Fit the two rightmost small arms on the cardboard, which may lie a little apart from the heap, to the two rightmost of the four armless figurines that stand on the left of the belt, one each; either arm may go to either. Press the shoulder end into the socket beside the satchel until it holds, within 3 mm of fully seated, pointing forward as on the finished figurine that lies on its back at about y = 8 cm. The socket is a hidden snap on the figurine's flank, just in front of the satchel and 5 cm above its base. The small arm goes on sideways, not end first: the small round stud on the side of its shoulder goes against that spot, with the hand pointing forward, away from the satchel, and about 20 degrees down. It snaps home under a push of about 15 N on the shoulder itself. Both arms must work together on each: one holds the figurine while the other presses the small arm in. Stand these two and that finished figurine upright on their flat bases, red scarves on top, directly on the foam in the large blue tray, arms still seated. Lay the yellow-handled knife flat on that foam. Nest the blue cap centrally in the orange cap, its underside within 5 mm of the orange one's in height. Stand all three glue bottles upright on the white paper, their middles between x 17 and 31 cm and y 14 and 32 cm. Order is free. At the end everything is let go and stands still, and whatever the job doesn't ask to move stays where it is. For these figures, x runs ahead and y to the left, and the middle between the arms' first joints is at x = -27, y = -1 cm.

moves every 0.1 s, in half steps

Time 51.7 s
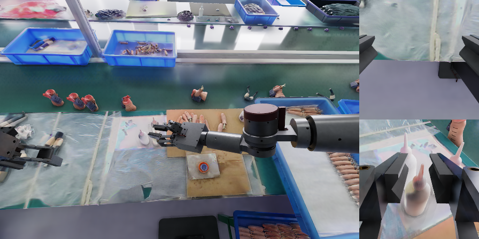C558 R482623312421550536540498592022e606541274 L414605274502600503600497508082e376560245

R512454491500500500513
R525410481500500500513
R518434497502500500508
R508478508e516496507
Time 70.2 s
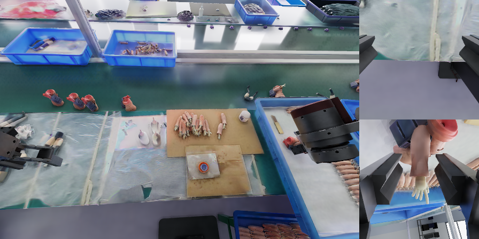C558 R630626304559571537465482592035e620517281 L414605274502600503600497508082e376560245

R502504502500500500465
R502502500500500500465
R502500500500500500479
R500500500500500500483
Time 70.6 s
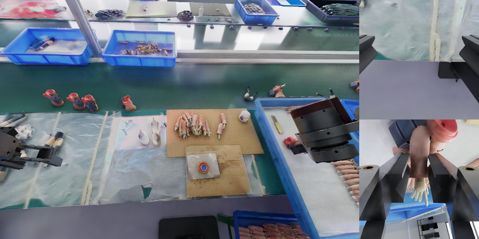C558 R630626304559571537465482592018e620516281 L414605274502600503600497508082e376560245

R500500500500500500483
R500500500500500500483
R483458489
R465416478
R474440491
R492482502
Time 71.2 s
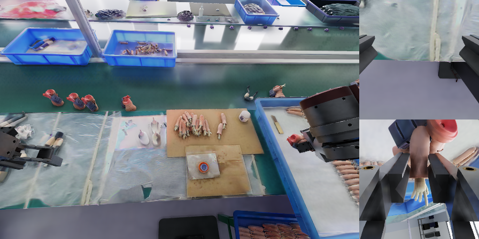C558 R626616302559572537465481592018e620510279 L414605274502600503600497508082e376560245

R498500500
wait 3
R508506500512508509490
R516512501521514519490
R512508501511508513490
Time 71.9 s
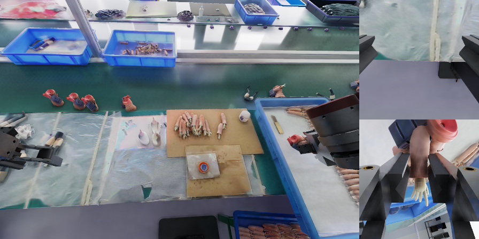C558 R628618301556573539472472592018e622510280 L414605274502600503600497508082e376560245

R508504502511510513490
R506506502521516519490
R508506502523516521490
R506506502523514521490
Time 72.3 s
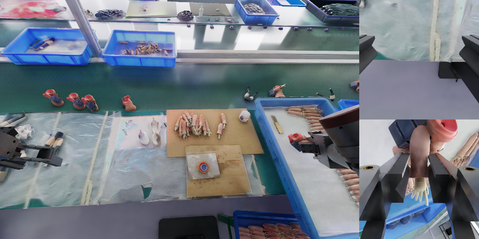C558 R629619301551574544489455588018e625509280 L414605274502600503600497508082e376560245

R506504502523516521490
R506504502523516521490
R506506502523516519490
R506506500521514519490
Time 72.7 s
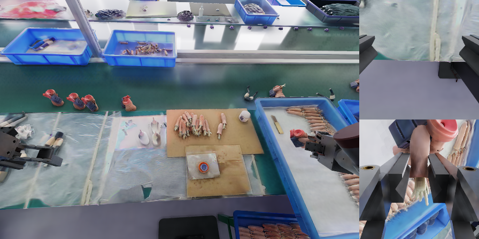C558 R630619303544573552509438578018e627509281 L414605274502600503600497508082e376560245

R506506500521514521490
R506506500523516521490
R506506500523516521490
R506506500521516519490
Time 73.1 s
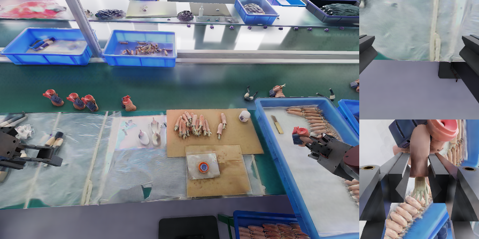C558 R631620303540570559531429563018e627513282 L414605274502600503600497508082e376560245

R506506500521516519490
R506506500523514521490
R506508500523514521490
R504508498521514519490
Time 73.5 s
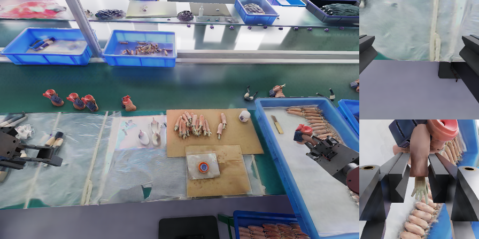C558 R633621304536565567550426545018e626520282 L414605274502600503600497508082e376560245

R502506498512508509490
R502504498510508508490
R504504500515512515490
R504506498513508513490
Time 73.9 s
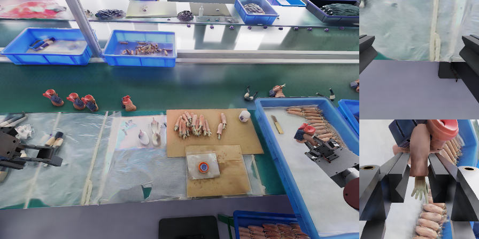C558 R633622304536561571560427533018e625526283 L414605274502600503600497508082e376560245

R504506498513508511490
R504504498513510513490
R502504498511510513490
R502504500510506508490
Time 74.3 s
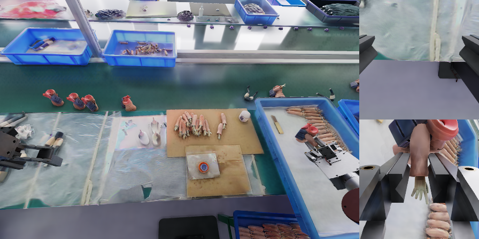C558 R634622304535557574568430521018e624532282 L414605274502600503600497508082e376560245

R502504498510506508490
R504504498511510511490
R504504500513510511490
R502504500510506508490
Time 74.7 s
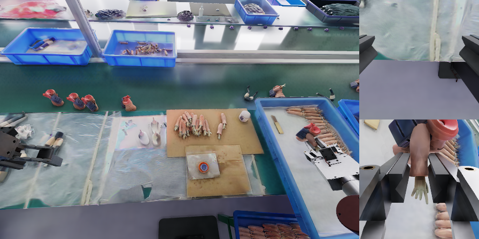C558 R635623304536553577575435511018e624537282 L414605274502600503600497508082e376560245

R502506498510506508490
R504504500513510513490
R504504498513510513490e488522493
R502504498510506508490e486514493
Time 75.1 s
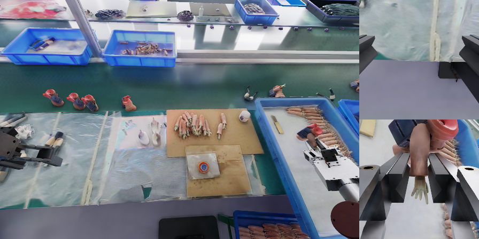C558 R635623304536549579581441500018e623542281 L414605274502600503600497508082e376560245

hold
hold
hold
hold
R500512500
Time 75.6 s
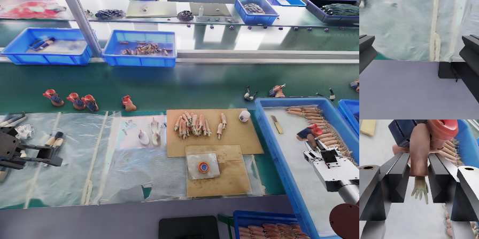C558 R635624304536549579581441499018e622543280 L414605274502600503600497508082e376560245

R500524500
R500528500
R500528500
R500522498
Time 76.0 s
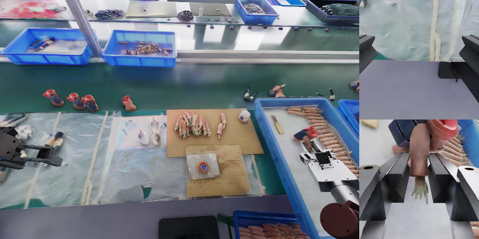C558 R635629304536549579581442499018e622546279 L414605274502600503600497508082e376560245

R500514498
R500508500
R500504500500502500519
R500502498500502500519
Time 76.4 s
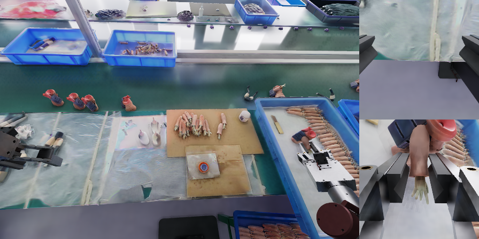C558 R635631304537548579581442498026e622548279 L414605274502600503600497508082e376560245

R500500500500500500515
hold
hold
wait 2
R489474475
